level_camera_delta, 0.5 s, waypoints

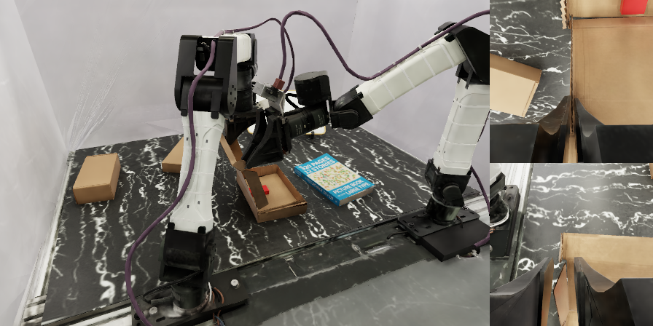R 7 319 568, -91 21 -36, -36 3 93, 23. L -36 363 746, 6 100 5, 26 3 -97, 1. Camera 506, 0 51 86, 100 0 0

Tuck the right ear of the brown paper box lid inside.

R493503497498503498502 L506502499499500497499
